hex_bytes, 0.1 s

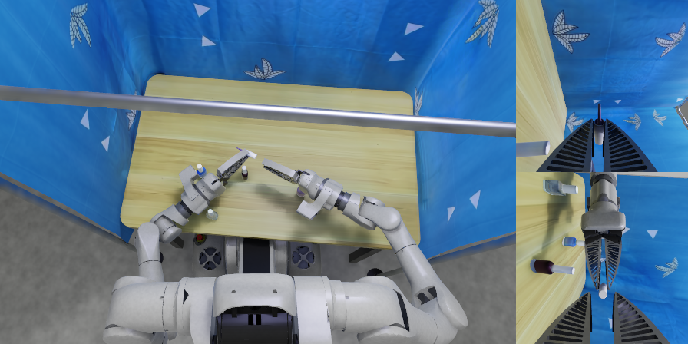R 28 1139 425, -87 10 49, -15 -99 -6, 31. L -45 1146 462, 74 -14 66, -11 -99 -8, 15. Camera 1299, 0 94 33, 100 0 0

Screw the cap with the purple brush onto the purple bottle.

7FF7FC7F7800800800BA97FE8028047FC7FA811FFF
